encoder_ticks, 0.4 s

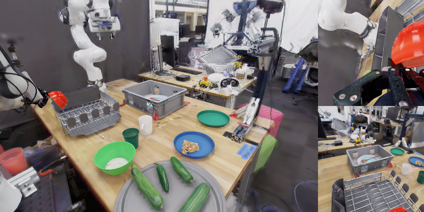R joints 51 5 28 -156 -143 120 45, 212 492 218, 67 69 -27, 19 -51 -84, 5. Camera 235 -523 502, 51 75 -43, 81 -58 -5
2625,2108,2361,276,421,3414,2557,5

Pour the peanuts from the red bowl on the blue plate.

2626,2225,2355,282,384,3311,2579,0
